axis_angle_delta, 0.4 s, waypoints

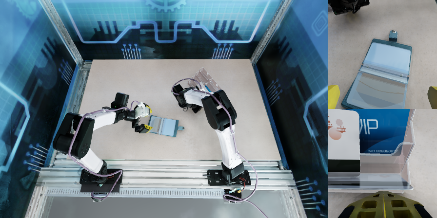R 417 -212 13, 38 -64 -67, -86 -52 2, 0. L 273 78 87, 6 -86 -51, -100 -8 1, 93. Camera -159 -6 953, 50 1 -87, 1 -100 -1

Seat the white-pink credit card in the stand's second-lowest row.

right position: 0.2 -0.5 0.2; rotation: 0.32 -0.16 0.93 1.0
left position: 0.0 0.0 0.0; gripper: 9.3
